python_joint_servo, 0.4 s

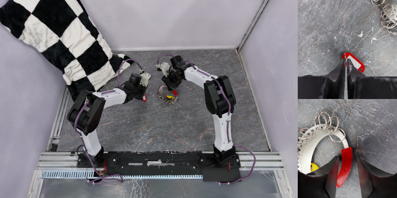R joints 23 125 92 -32 -14 -27, 433 -85 18, 28 40 -87, 81 -59 -2, 32. L joints -30 104 57 1 2 3, 377 84 30, 57 -37 -73, -54 -84 0, 2. Camera -167 14 956, 48 3 -88, 1 -100 -3
right.servo_j([0.405, 2.182, 1.613, -0.564, -0.245, -0.473])
right.gripper.move(0.032)
left.servo_j([-0.518, 1.823, 0.993, 0.014, 0.030, 0.044])
left.gripper.move(0.002)

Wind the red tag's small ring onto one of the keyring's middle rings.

right.servo_j([0.403, 2.183, 1.615, -0.568, -0.245, -0.484])
right.gripper.move(0.000)
left.gripper.move(0.000)
